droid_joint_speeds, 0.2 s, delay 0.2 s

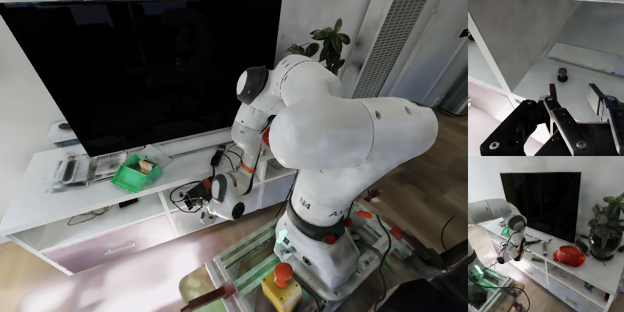R joints -25 89 23 -107 154 117 -26, 497 169 61, 83 29 -48, 28 -96 -10, 44. Camera -129 297 898, 62 -38 -68, -52 -85 0

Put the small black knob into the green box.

[0.02, 0.08, 0.05, 0.09, 0.02, 0.00, -0.03, 0.49]
